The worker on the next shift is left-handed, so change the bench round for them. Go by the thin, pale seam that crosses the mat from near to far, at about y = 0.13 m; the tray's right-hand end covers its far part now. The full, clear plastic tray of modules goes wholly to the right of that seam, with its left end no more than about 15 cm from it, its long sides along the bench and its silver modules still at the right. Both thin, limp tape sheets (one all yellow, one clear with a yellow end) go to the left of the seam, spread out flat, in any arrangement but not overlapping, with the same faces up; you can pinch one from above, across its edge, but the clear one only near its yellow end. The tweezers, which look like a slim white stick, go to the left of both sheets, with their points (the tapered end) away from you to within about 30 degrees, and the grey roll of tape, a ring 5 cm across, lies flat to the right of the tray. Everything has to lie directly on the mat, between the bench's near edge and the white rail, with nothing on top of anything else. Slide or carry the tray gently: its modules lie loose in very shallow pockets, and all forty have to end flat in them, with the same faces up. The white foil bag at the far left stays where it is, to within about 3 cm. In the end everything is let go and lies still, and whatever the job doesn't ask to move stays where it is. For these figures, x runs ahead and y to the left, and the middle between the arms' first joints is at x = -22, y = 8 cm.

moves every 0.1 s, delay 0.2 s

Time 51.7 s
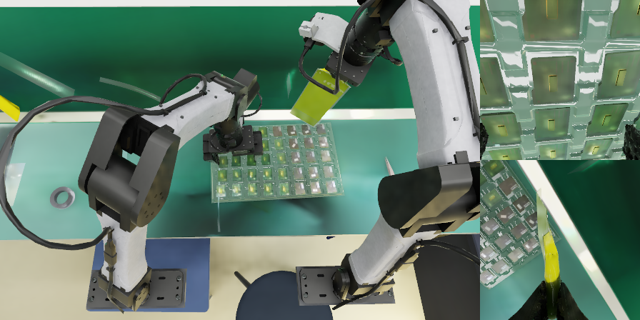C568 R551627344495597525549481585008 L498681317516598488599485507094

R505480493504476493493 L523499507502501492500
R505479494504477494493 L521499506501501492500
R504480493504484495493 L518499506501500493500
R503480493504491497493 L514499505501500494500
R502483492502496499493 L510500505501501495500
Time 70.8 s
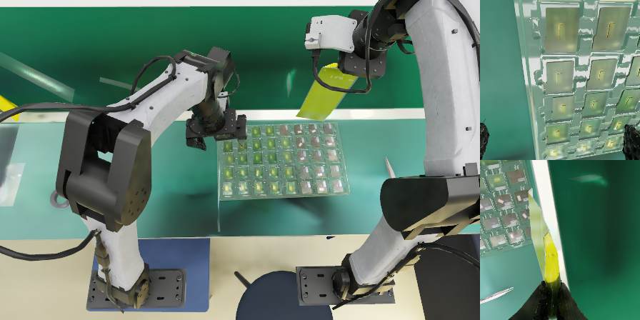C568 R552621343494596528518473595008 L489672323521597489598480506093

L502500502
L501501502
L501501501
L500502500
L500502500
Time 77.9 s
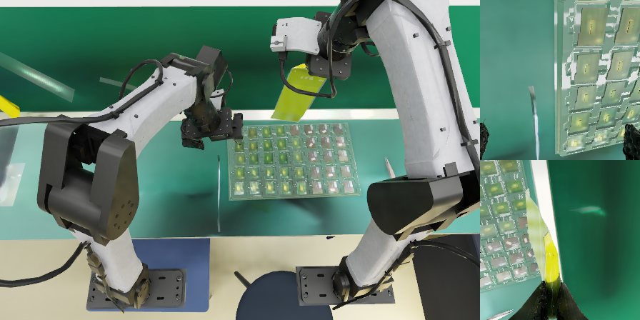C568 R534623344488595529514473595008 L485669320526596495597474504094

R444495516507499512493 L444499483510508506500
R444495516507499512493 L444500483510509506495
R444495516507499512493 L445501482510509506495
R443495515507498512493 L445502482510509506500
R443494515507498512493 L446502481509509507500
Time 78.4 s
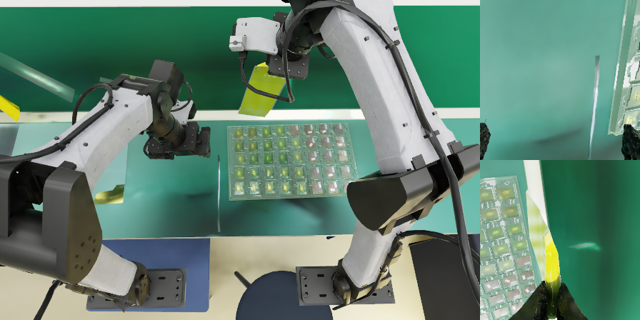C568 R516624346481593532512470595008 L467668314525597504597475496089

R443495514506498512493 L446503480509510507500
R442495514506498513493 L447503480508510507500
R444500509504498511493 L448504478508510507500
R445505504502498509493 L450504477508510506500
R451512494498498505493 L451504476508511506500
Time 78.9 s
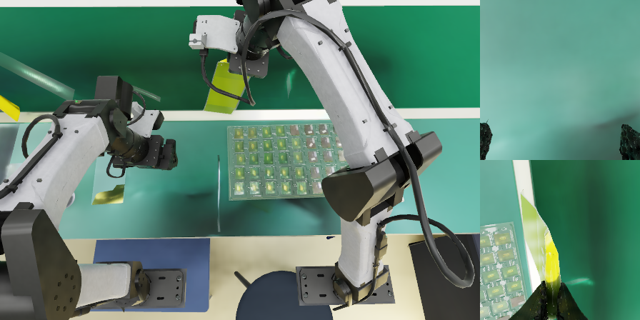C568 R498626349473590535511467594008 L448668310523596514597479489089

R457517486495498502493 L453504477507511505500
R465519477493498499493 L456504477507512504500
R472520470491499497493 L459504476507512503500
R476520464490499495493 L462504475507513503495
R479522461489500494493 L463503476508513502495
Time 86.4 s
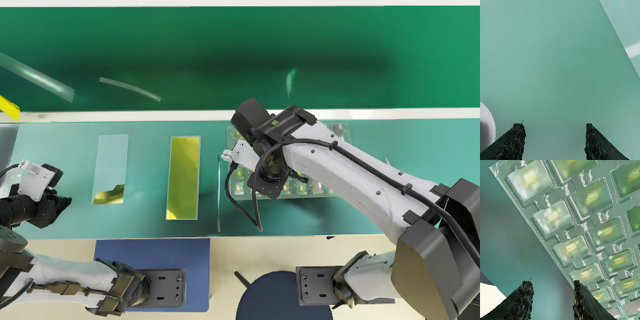C568 R523669299497600500553501585030 L390684294522587544591497460043

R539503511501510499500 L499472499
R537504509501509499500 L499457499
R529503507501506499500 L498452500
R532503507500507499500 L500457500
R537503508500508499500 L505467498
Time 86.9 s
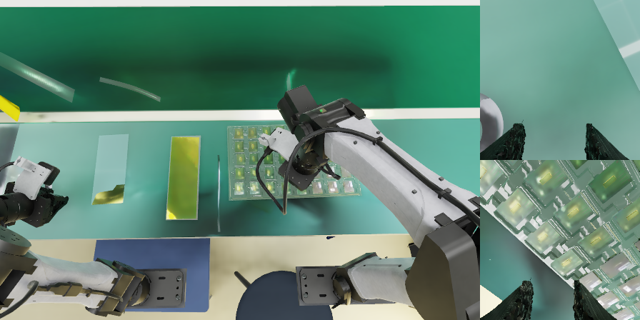C568 R539668303497600501568501573030 L389677294520588544591499460043

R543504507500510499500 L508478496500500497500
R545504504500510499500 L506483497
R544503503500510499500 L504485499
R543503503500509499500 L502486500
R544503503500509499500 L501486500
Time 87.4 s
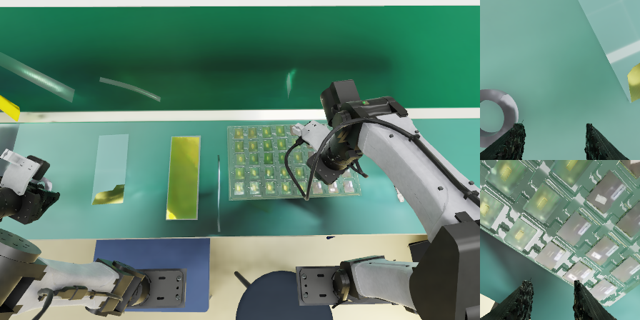C568 R555668305497600502581501559030 L390673293522588543591497460043

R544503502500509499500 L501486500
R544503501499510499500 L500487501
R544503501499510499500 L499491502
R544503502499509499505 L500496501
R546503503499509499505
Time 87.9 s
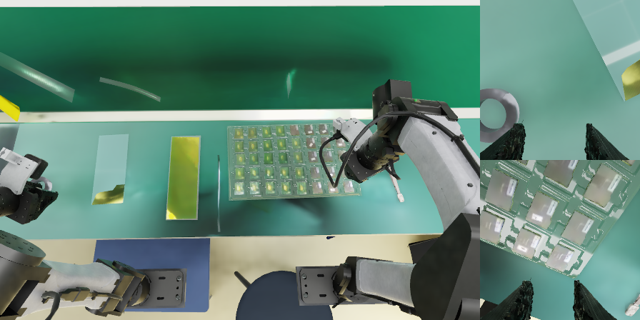C568 R572668305498600503591501541030 L390669293521588543591498460043

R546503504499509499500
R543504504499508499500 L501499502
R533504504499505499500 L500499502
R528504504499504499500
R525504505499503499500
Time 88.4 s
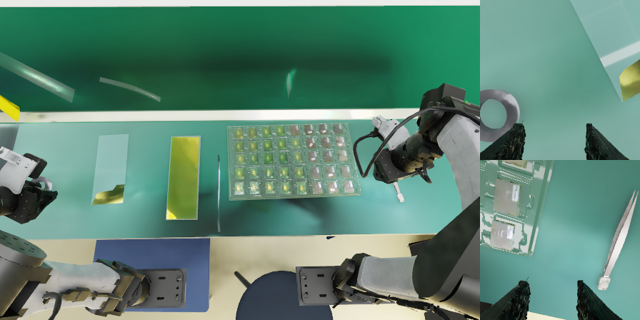C568 R588668304498600503597501525034 L390669293522587544591497460043

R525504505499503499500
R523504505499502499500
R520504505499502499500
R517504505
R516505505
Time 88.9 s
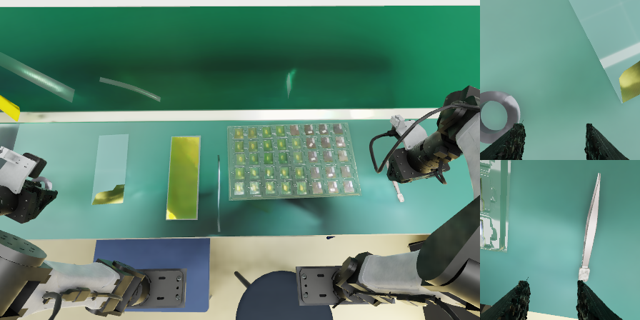C568 R595668303499600504598501518034 L390669294522587544591498460043

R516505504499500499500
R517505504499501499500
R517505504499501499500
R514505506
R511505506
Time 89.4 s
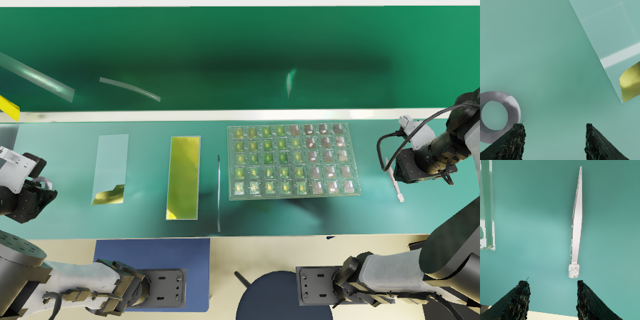C568 R598668303499600504599501515034 L390669294522587544591498460043

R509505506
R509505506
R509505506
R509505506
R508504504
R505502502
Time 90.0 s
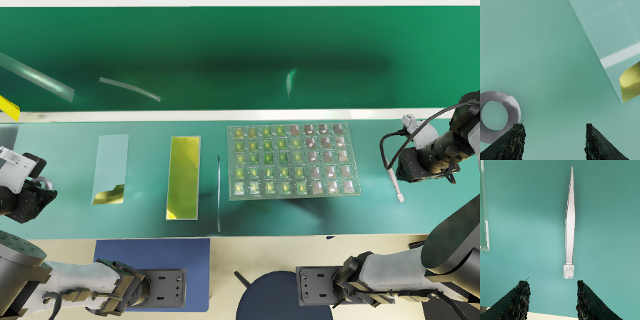C568 R600668304499600503599501515034 L390669294522587544591498460043

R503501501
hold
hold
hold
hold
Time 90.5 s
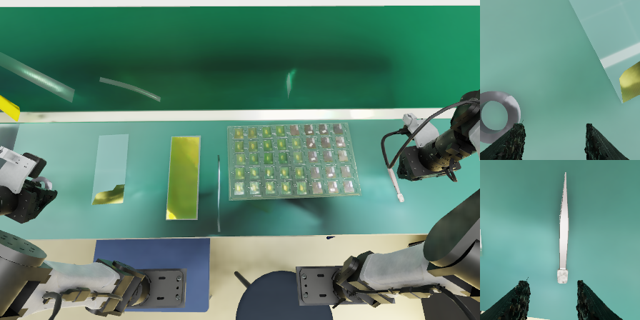C568 R601669305499600504599501516034 L390669294522587544591498460043

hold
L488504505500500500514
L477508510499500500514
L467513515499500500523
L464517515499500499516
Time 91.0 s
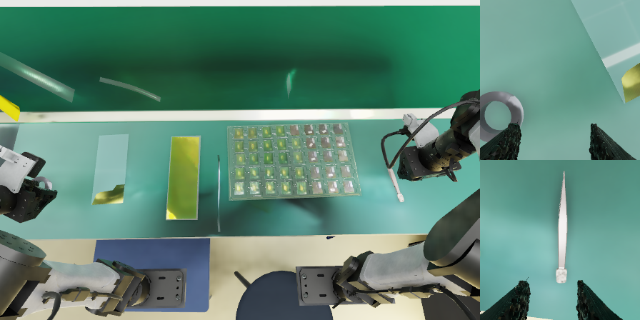C568 R601669305499600503599500516034 L387668295521587545591499459056

L470520512499500499517
L474521509499500500509
L484522504499500500505
L488522502
L491522500
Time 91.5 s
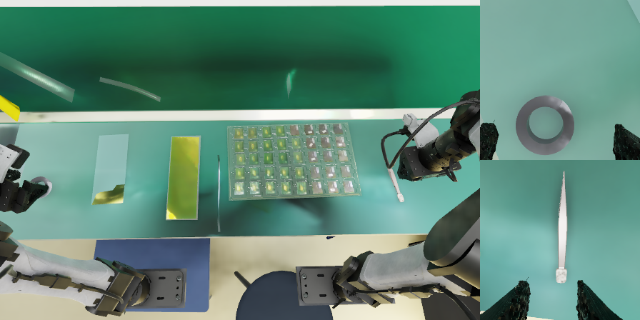C568 R601669305499600503599500516034 L376674301523587543591497458081

L492522500
L494524499
L496526497
L499523496
L502520494
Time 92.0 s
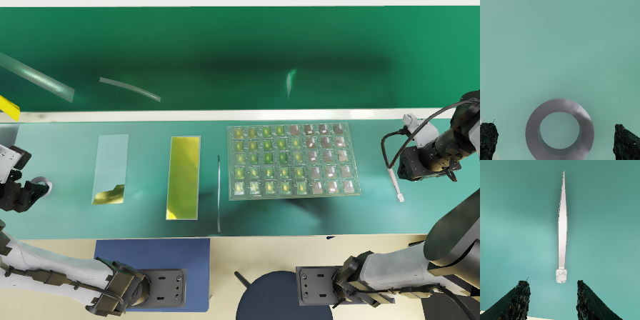C568 R601669305499600503599500516034 L374679302522587544591499458081

L502516494
L503515494
L503514494
L504514493498499498500
L503512494
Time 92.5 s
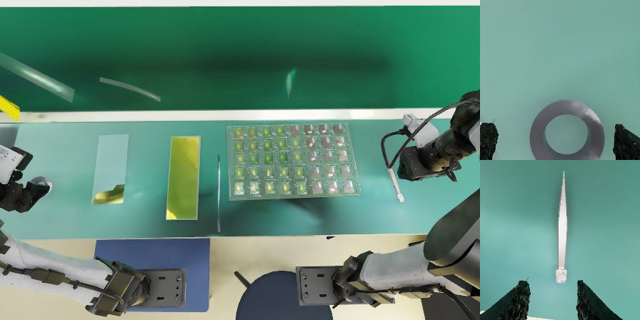C568 R601669305499600503599500516034 L373681302521587545591500458081

L502508496
L500503499500499500462
L499501499500500501461
L500500499500500500479
L499499500500500500492
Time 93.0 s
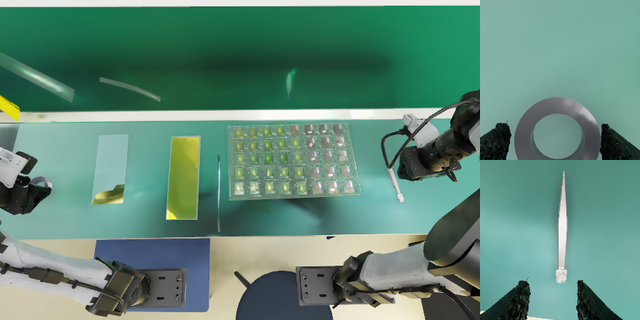C568 R601669305499600503599500516034 L375684301522587544591497459051

L499499500500500500492
L499499500500500500492
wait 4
L500493500
L500488500
L500469500
L499451500
L499449500
L502453499
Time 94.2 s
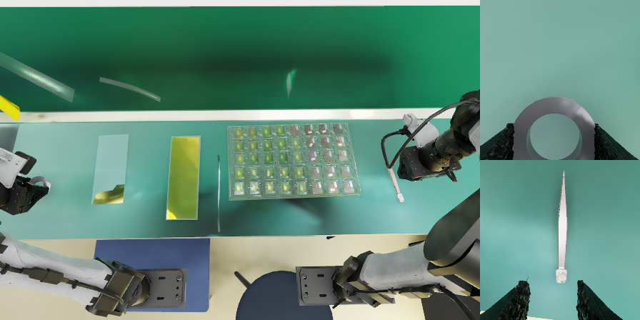C568 R601669305499600503599500516034 L374681301524587543591496459051

L506468497
L507480497
L505484498
L503485499
L501484500
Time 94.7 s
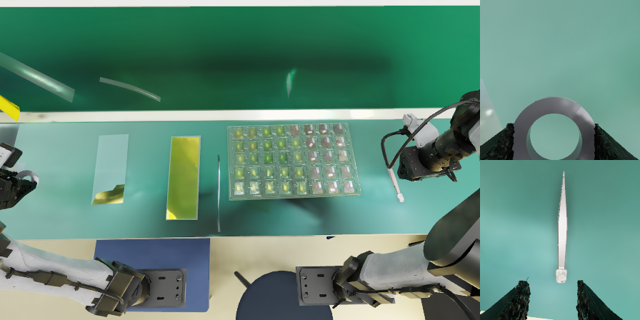C568 R601669305499600503599500516034 L374673300524587543591496459051

L501484501
L500486501
L500489501
L500495501
hold
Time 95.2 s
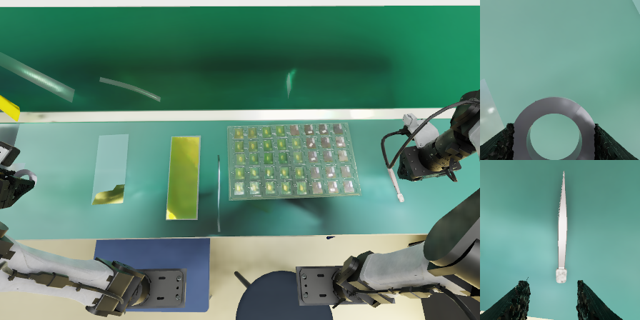C568 R601669305499600503599500516034 L374669300522587544591498459051

hold
hold
R501514500 L515501501500501500490
R502529501 L530501501500503500490
R503539500 L540501500500504500490
R502538500 L544502502500505500490
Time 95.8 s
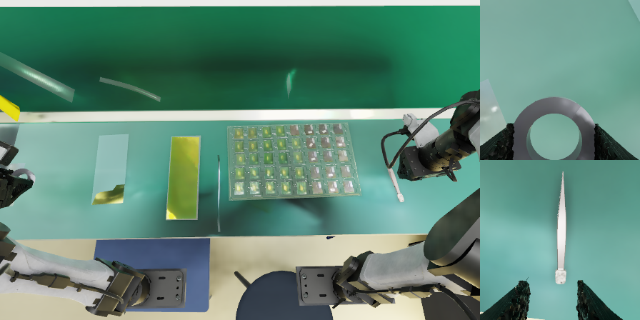C568 R601672305499600503599500516034 L377668300523587544591497458051

R504530503 L543503503500504500490
R505523504503500499500 L542505503500503500490
R504520503 L543506502500502500490
R503517501 L543505503501502500490
R501515500 L542506503501502500490
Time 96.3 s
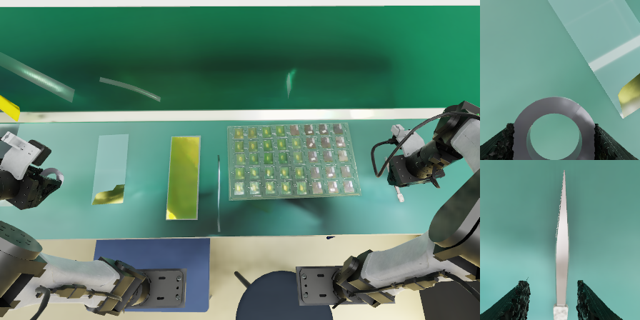C568 R602683305499600502599501516034 L395667301527587541586497450051

R500511499 L542505503500502500490
R500508498 L542506503500502500490
R500505498 L542506502500501500490
R499504497 L542507502500501500490
R499504497 L541507502500500500490
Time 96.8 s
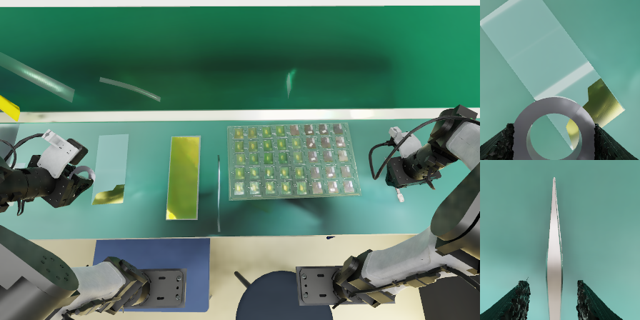C568 R602686306500600503599500515034 L414666302530587539582497443051

R498504496 L540507502500500500490
R498504496 L539507502499500500490
R498504497 L539507502499499501490
R498504497 L539507503499499501490
R498504496 L538508502499498501490
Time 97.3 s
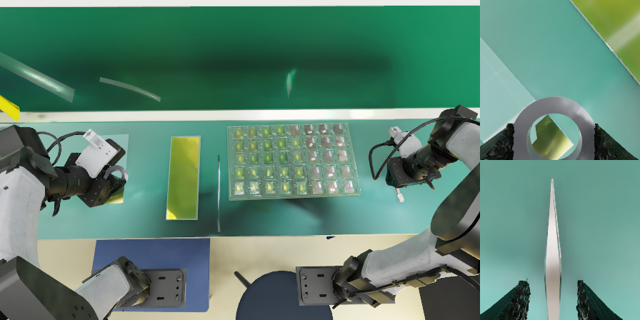C568 R602686306500600503599500515034 L433665302534586537577497436051

R498504496499500501466 L537507504500498501490
R498504497499500501466 L537508504500498501490
R497504496499500501486 L537507505500498501490
R498504496499500501492 L537507506501497501490
R498498496499500501492 L537506508501496501490
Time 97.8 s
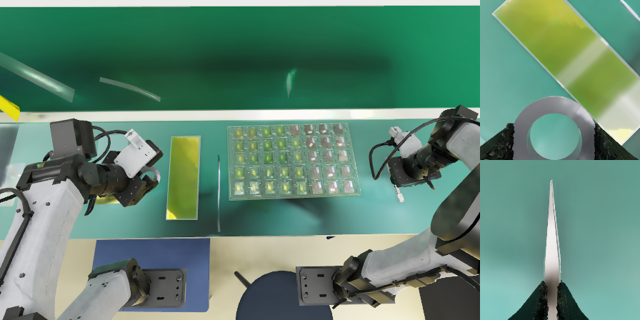C568 R602686306500600504599500515009 L451665302537587532571496430051

R498493496499500501492 L537506508502496501490
R499480496 L537505510503496501490
R500467496 L537505510503496500490
R507457496 L538506511503496500490
R515448499 L539506511503496500490
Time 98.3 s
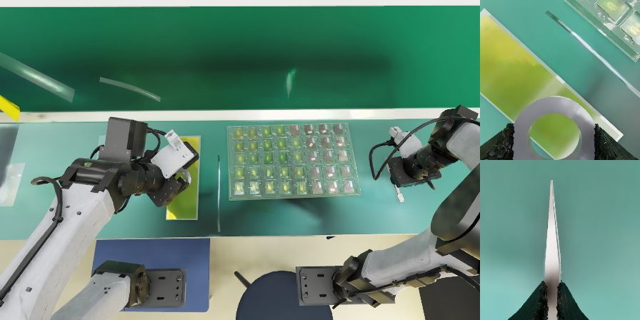C568 R602686305498600502599501515009 L469665302539587529566496425051

R524452498501501499492 L541505513503497500490
R528459495 L543502515505497500490
R531468493499501500492 L545498518506497499490
R533475493498501501492 L547496518507497498490
R533482492497501503492 L547496518507497497490
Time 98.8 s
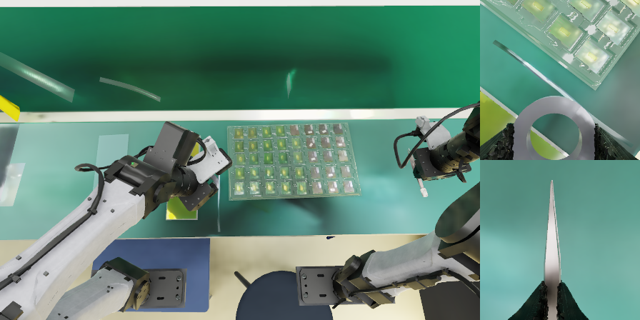C568 R614672306501600506599498512009 L485668299539589523561494421051

R533484493496500503492 L548497517507497497490
R533482494497500502492 L549498515507498497490
R533481495498500502492 L551498514506498497490
R525483494498499502492 L551498513506498496490
R517486494497499502492 L552499512506498496490
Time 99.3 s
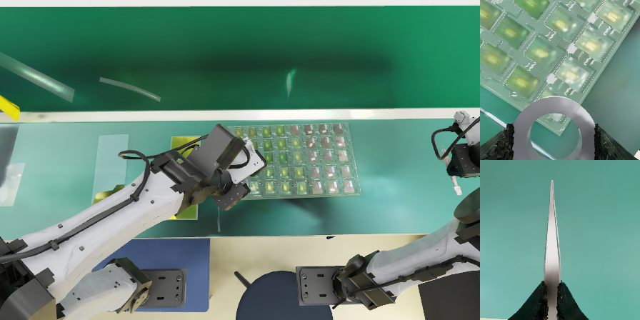C568 R630668306501600505600499508009 L502668299540589521556495417051

R504490494497498503492 L552500511506499496490
R498491496497498503492 L553501509506499496490
R496491496498499502492 L553501509506499496490
R497491497 L553501508506499496490
R498491498 L553501507506499496490
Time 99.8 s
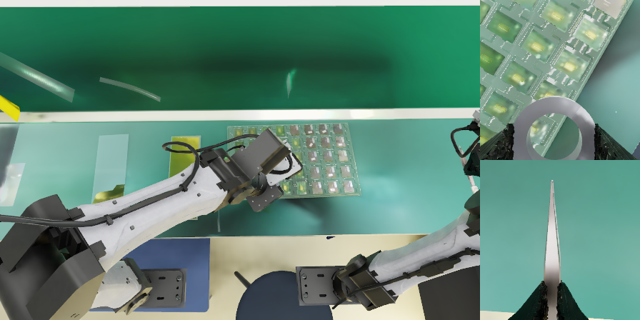C568 R635667306500600504600500508009 L520668299541589519551495414051

R498491498 L553502506505499496490
R499492498 L553504504505500496490
R499495498 L553505503505500496490
R499498498 L552506502504500497490
L552506502504500497490
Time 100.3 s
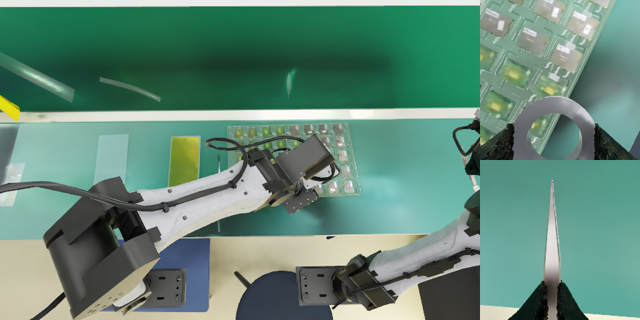C568 R635665305499600504600501508009 L538668297544588518545496411051

L551507501504500498490
L548510499503500499490
L546512497503501500490
L546514497502501501490
L545514496502501501490
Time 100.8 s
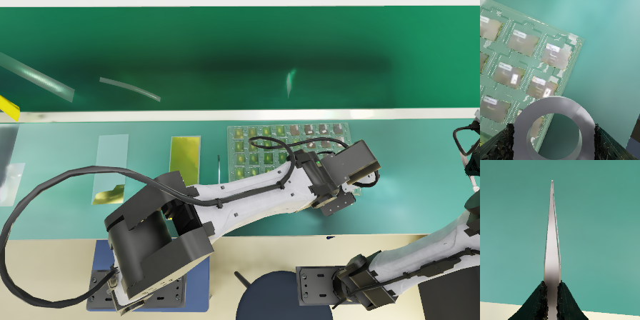C568 R635665305498600503600501508009 L558668296548586517539496408051

L546515496502501501490
L544516495502501501490
L544518495502500501490
L544522496502500502490
L541524497502500502490
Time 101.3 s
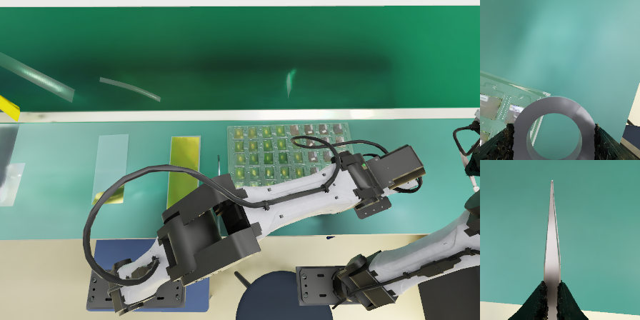C568 R635665305499600503600501508009 L577668294550586514533496406051

L528524498
L520530501502498503490
L517532504501498503490
L520532506502497501490
L517532505502497502490
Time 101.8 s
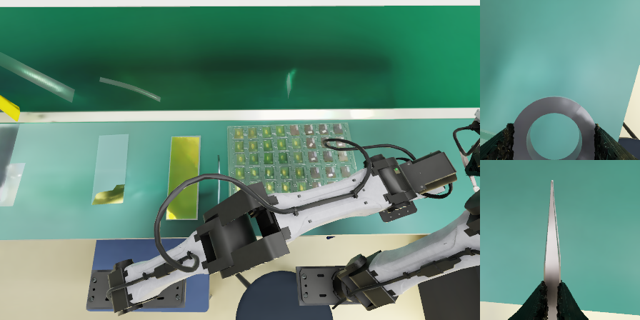C568 R635665305499600503600501508009 L589671294550586512530496405051

L512531503502497502490
L511528503502498501490
L508527502502498501490
L508525502502498500490
L508525502502498500490
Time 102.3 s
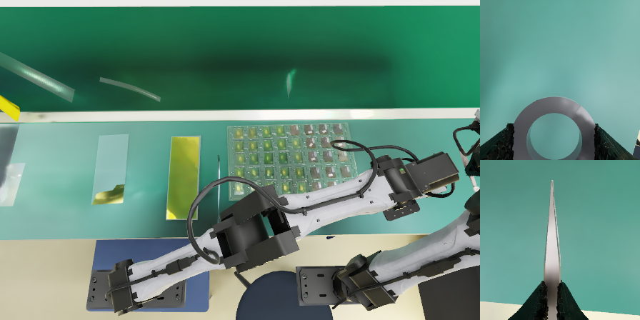C568 R635665305499600503600501508009 L592676295548587512530496405051

L508526502503497499490
L508528502503498499490
L508527502503498499490
L508526502503498499490
L509524502503497499490
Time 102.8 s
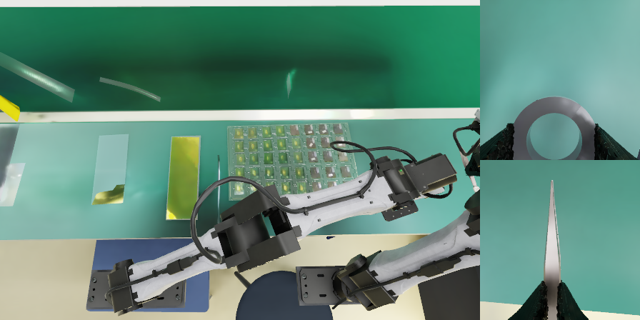C568 R635665305499600503600501508009 L591678295548587512530496405051

L509524502503497499490
L508524502503498499490
L508524502503497499490
L507521502502498499490
L506514502
L506504503
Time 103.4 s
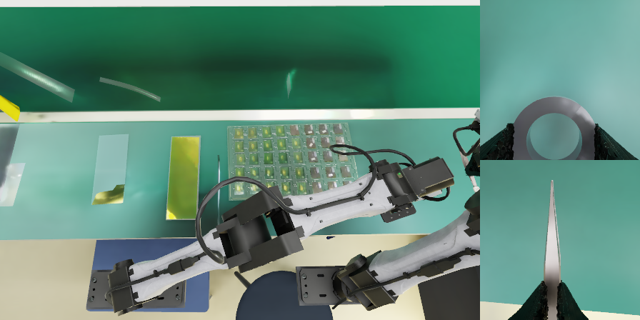C568 R635665305499600503600501508009 L592683295547587513531498405051

L505499503
L502500501
hold
hold
hold
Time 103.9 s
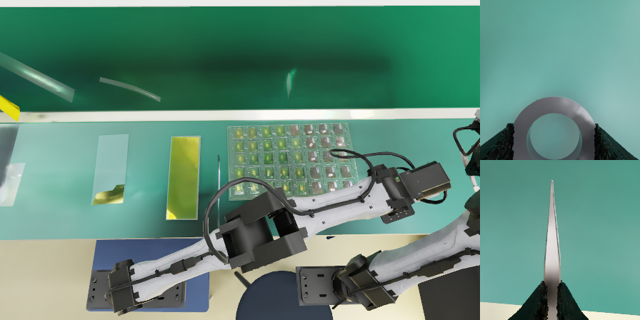C568 R635665305499600503600501508009 L594684295549586515532499405051

hold
L499500500500500501521
L499499500500500501521
L499499500500500501515
hold
hold
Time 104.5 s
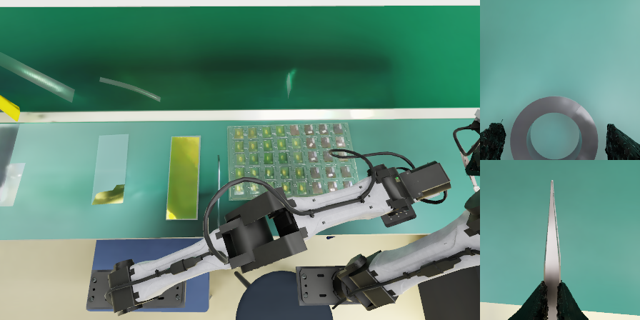C568 R635665305499600503600501508009 L594684295549586515532499405071

hold
L499494500500500500500
L499489500
L495475500500500499500
L491460500
L491456500
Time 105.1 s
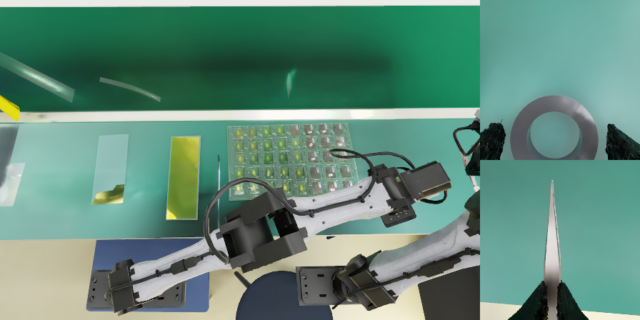C568 R635665305499600503600501508009 L593684295548587515532499405071

L479450502500499498500
L470445506501498496500
L464446507501497496500
R495499501 L465450513502496493500
R491499501500500501492 L466458518502494492500
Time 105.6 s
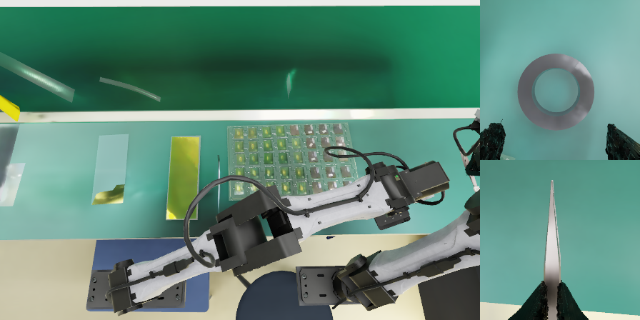C568 R635665305499600503600501508009 L583678292541590513532499405071

R488499501 L463467519502494492500
R473500502500501503492 L464470518503494492500
R459501503499501504492 L465469517503494491500
R449501506499501505492 L466467517504494490500
R447501508500501505492 L466466517504494490500
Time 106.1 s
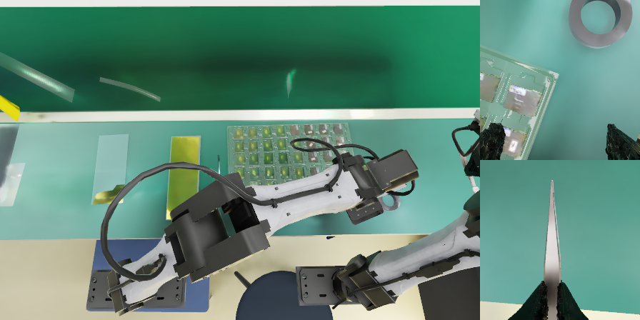C568 R631665304498600503600502509009 L565674295539591515539498408071

R447501507500503505492 L465467517504494491500
R447502506501504506492 L464470517504494491500
R446503507501504507492 L462473516504495492500
R446503507502504508492 L461475515503495493500
R445503508502505508492 L462475515503495493500
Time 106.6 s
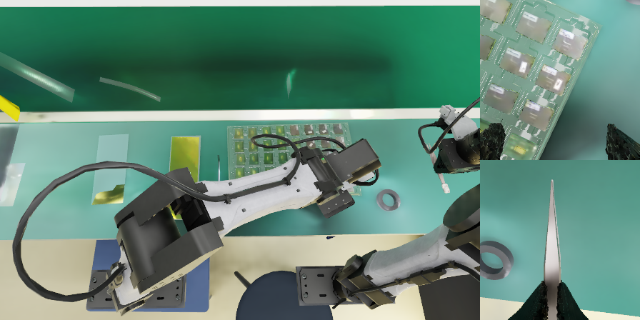C568 R613664306496600501599504511009 L548670299539590519546498411071

R444503507501505508492 L462475513504496493500
R444503507501505508492 L460476512504497493500
R444503506501505509492 L460478511504498493500
R444504505501505509492 L460479512504498494500
R444504505500505509492 L460480510503498494500
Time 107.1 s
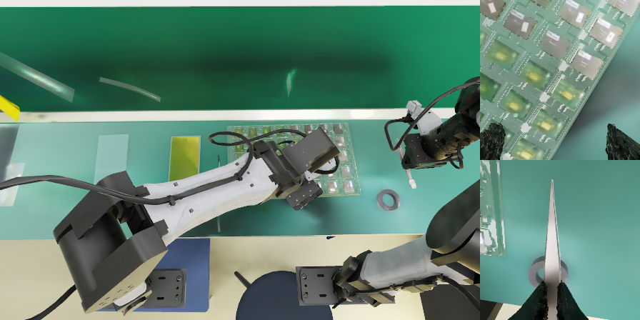C568 R594664309491600501599508510009 L530666303538590524555499416071

R444504504500505509492 L461481508503499494500
R444503504500506509492 L460482506502500494500
R444503503500506509492 L459484504502500495500
R445503503500506509492 L459486503501500495500
R445503503499506509492 L457488500501500496500
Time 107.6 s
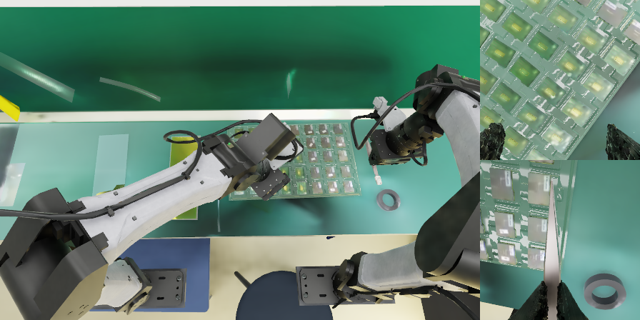C568 R576664311487599502599513510009 L513663308537588529562500422071

R445504502499506509492 L456489498500501497500
R445503501498506509492 L456490497500501497500
R445503500498506509492 L456491496500501497500
R446503500498506509492 L456492494500501498500
R446503499498506509492 L456493493500501498500
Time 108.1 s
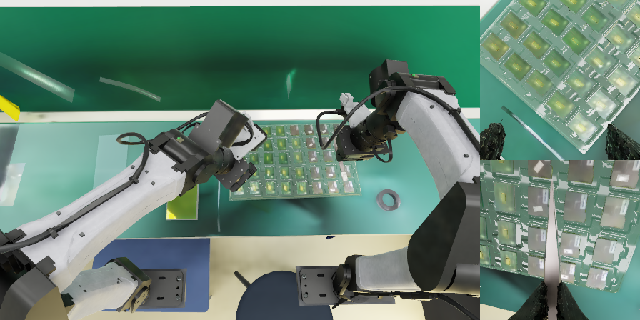C568 R557665313482598502598518509009 L495660311536587533568500427071

R446504497498505509492 L457493492500502498500
R446505496498505509492 L457494491500502497500
R446505496497505509492 L459495490499502497500
R447505496497506509492 L460495489499503497500
R447506496496506509492 L461495489500503497500
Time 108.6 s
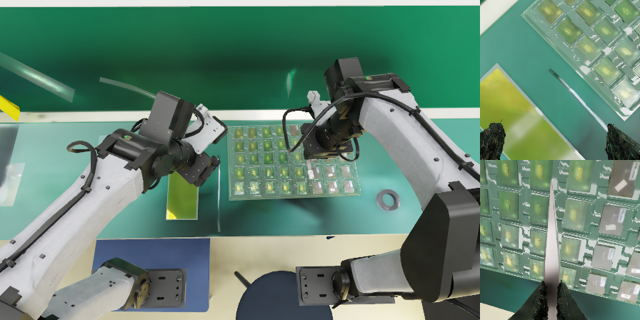C568 R538664313476597503597523509009 L475658312532588536574500433071

R447507496496505508492 L462495488500503497500
R446508495496505508492 L463495487500503497500
R446509496496505508492 L464496487500504497500
R446507497496505508492 L465495488501504497500
R446507497496505508492 L466492489502504497500
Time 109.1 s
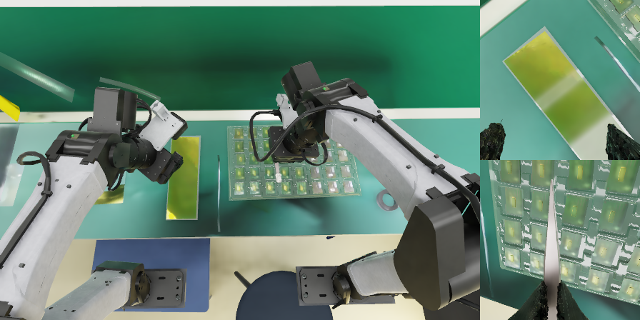C568 R520665311471596503596529508009 L456657312529589536579499439071

R445506498496504508492 L467490490503504496500
R445505497497504509492 L468488493504504496500
R445505496497504509492 L468488495504504496500
R445505495497504508492 L468490496503504497500
R445505495497504508492 L468490495503503497500
